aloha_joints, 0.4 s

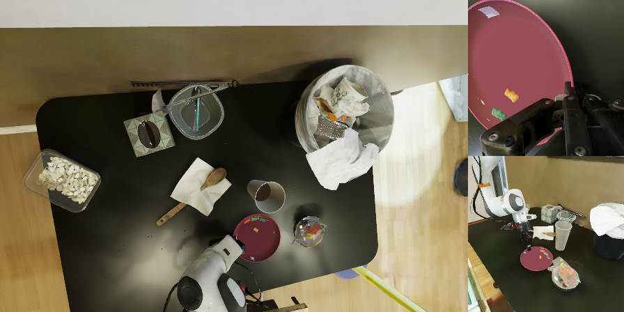R joints 46 36 -36 -144 -23 163 40, 401 -31 22, -6 -47 -88, 4 88 -48, 4. Camera 760 121 840, -6 -20 -98, -5 -98 21
[0.811, 0.629, -0.622, -2.519, -0.404, 2.841, 0.698, 0.04]

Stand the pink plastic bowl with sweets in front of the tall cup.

[0.809, 0.652, -0.629, -2.492, -0.399, 2.851, 0.720, 0.00]
